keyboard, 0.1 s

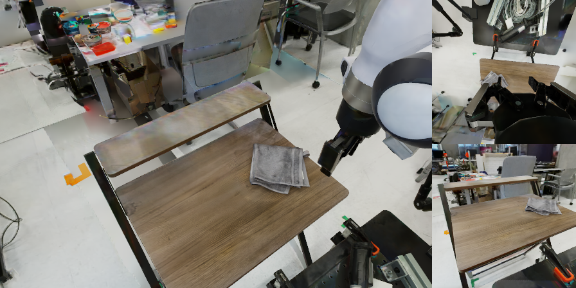R 250 450 373, 2 100 4, -76 4 -65, 75. Camera 775, 0 73 68, 100 0 0

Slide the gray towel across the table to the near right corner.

> a3 f12 w7 q2 x6
